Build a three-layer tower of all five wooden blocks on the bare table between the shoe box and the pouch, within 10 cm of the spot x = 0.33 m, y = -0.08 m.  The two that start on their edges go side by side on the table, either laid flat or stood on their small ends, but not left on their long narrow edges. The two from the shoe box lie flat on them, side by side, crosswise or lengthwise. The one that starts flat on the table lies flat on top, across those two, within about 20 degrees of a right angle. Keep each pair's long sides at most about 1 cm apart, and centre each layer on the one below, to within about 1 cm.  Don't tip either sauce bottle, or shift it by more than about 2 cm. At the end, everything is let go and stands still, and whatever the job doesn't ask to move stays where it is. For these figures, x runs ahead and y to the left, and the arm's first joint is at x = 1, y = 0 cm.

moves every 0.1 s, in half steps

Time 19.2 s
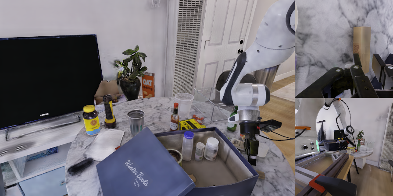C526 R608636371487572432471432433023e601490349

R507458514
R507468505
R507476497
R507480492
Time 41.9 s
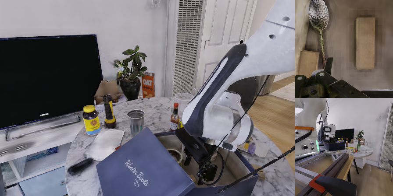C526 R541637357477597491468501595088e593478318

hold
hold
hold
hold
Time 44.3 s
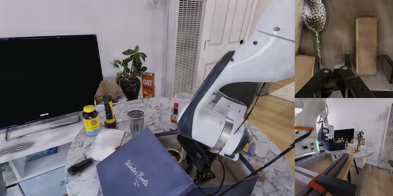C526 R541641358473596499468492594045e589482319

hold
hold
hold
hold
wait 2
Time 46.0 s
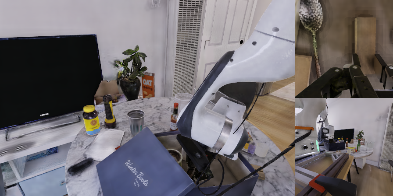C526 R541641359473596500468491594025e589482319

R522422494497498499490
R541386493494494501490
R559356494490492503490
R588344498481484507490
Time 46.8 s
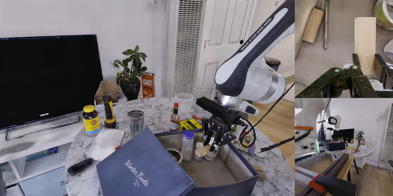C526 R561609369471594485449498586025e624461318

R681436513478450519490
R681466508493448521490
R676488502501448521490
R657516493507448519490
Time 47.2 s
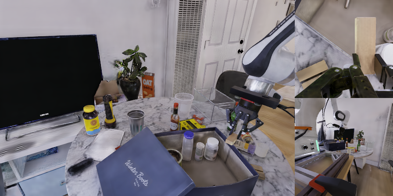C526 R588605377467592477430493571025e639458319

R640534486509450514490
R603564479512450501490
R576588474513452489490
R549612477514460482490
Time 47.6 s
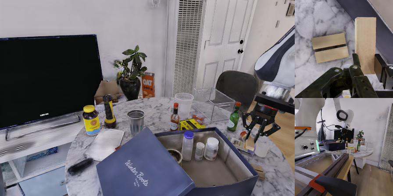C526 R604612377470593478416485552025e639459321

R531628476510468480490
R519620480506476480490
R515606486502482481490
R509582496500490487490
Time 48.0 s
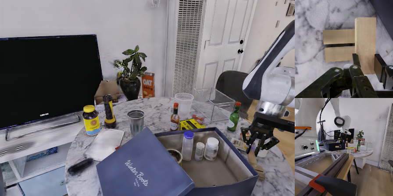C526 R606627374479596480410490542025e624464329

R505562502499494494490
R504546505
R506534504
R506526504
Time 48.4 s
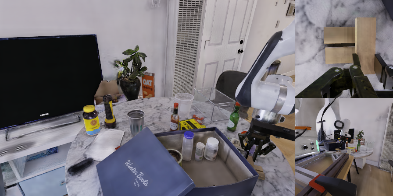C526 R606633375482596479409491540025e616469333

R504520500
R504518498
R504516498
R503516496
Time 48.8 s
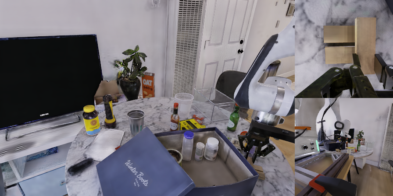C526 R606635375482596479409491540025e614470335

R505516496
R505518496
R505518496
R505514497
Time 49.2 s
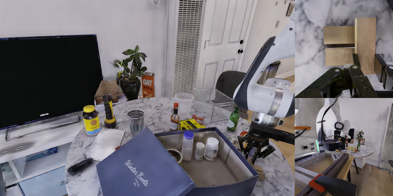C526 R606637375482596479409491540025e613471336

R505510497
R504508498
R504506498
R504506498
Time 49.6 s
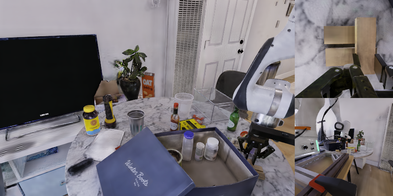C526 R607637374482596479409491540025e613472336

R504504498
R504504498
hold
hold
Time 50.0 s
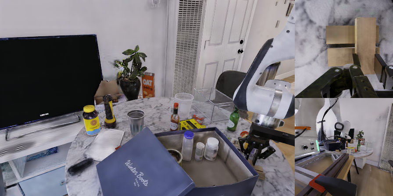C526 R607638374482596479409491540025e612472337

hold
hold
R498500501500500500540
R498500501500500500540
R498498501500500500540
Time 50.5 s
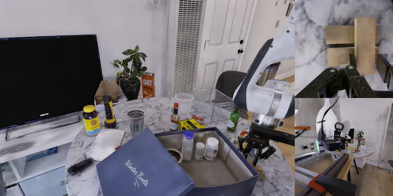C526 R607638374482596479409491540039e612472337

R500498500500500500540
R502486499500500500540
R505474497500500500535
R505452497500500500525
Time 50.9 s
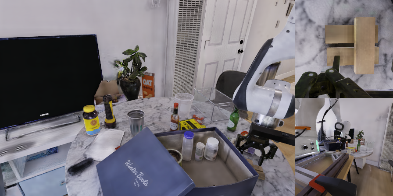C526 R607638375482596479409492540077e613472336

R505430497498500501516
R497398488497498504506
R488374475495494507500
R466364452489490514500
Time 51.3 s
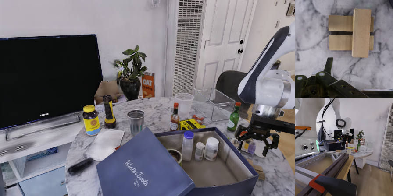C526 R609630378485597479407494537088e619467332

R448362434486486518500
R423376413484480517500
R405390399484474512500
R382420388486470502500
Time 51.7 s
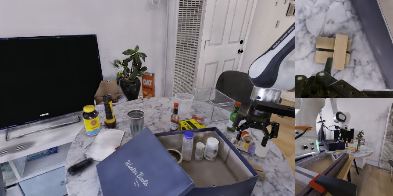C526 R600613372481594473405489528088e637458321

R368448384489466492500
R363484386492466484500
R366512396495464480500
R376550413495464480500
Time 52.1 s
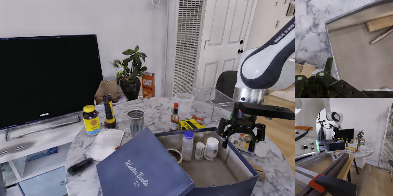C526 R575607355489594468401491508088e634458316

R387582426494464483500
R403614438492468484500
R415636448493468486500
R437636461494472487500
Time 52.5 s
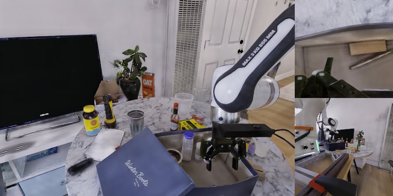C526 R562617345499593465400496493088e617463318

R451628472496478491500
R470604483497484493500
R480582490500490496500
R487558495501494497500
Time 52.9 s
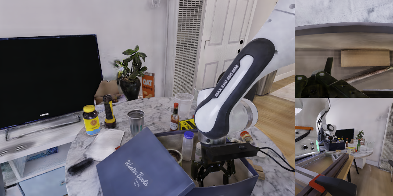C526 R556634340506593463401500484088e599474321

R490542498
R495528498
R497522499
R498512501
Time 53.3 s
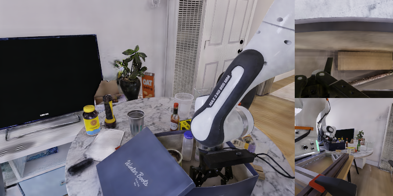C526 R555640340507593463402500483088e595478322

R498506501
hold
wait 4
R500504500500498500500
R497506499
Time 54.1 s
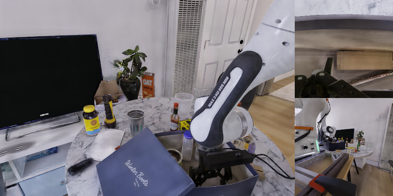C526 R555641340507593463402500482088e594479322

R499510498499496503500
R499512498
R503512496
R504512498
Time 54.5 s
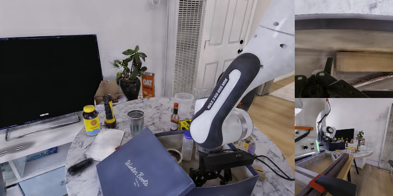C526 R555642339506593463402499481088e594480323

R502508499
R502506499
hold
hold
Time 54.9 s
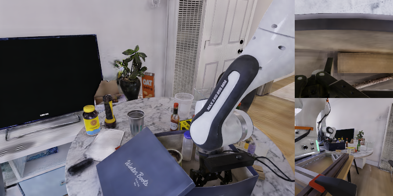C526 R555643339506593463402499481088e593480323

hold
hold
R498500501500500500460
R500500500500500500460
R500500500500500500460
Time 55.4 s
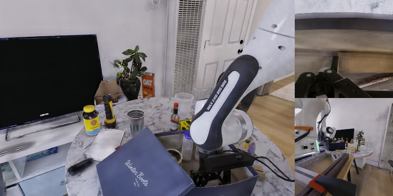C526 R555643339506593463402499481075e593480323

R500500500500500500460
R500500500499500498460
R500500500499500498460
R503488501
R506476504
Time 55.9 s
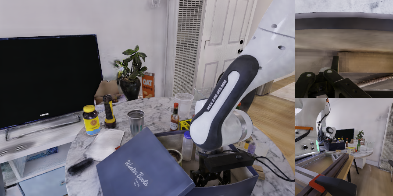C526 R555643339506593463402499481075e593480323

R511450510502496499490
R519426515502492499490
R537388526504484498490
R558356528504478498490
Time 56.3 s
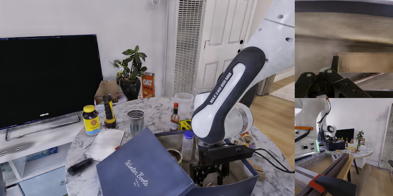C526 R555639343507594465403498476075e596478323

R585336530505468497490
R606328527505460497490
R635344522502452499490
R653364517500444500490
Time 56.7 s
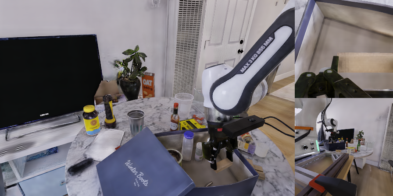C526 R568616354515595472411501454075e616464319

R671404518496438502490
R682434523495434503490
R677478526494438501490
R663508526493440499490
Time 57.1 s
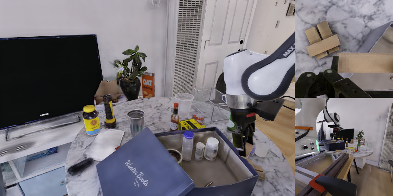C526 R589608360522595477427500431075e633458317

R637550523492444497490
R613584523494446496490
R585604519496454495490
R566614517498460492490
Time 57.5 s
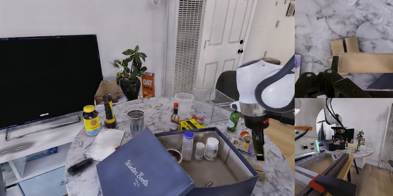C526 R608618364527594481449497414075e630460321

R549602514499468489490
R535586512499476489490
R520566510499484494490
R510548511500488496490
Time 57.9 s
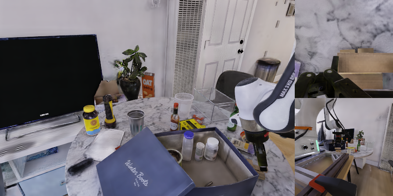C526 R613631365534593484459499409075e617466328

R503534512499494498490
R500524509
R496518506
R495514504
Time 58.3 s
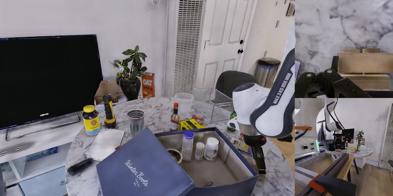C526 R613635366535592484461499408075e612470331

R497512504
R496510502
R496510502
R496510502
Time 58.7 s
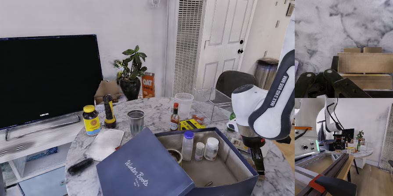C526 R613637366535592484461499408075e610471332

R496510502
R497510504
R497510504
R498510501
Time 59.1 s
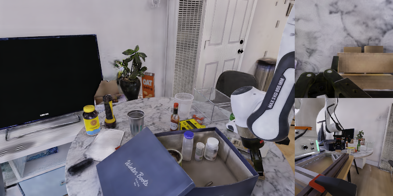C526 R613639367535592484461499408075e609472333

R498510501
R497510499
R498506501
hold
